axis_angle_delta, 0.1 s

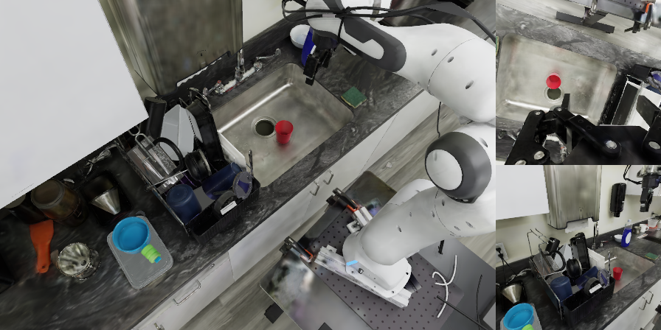R 424 -159 572, -8 14 -99, -19 97 15, 88. Camera 69 466 1367, 32 -32 -89, -70 -71 0

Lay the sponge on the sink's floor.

position: 0.5 -3.4 -2.7; rotation: -0.67 0.62 -0.41 2.3
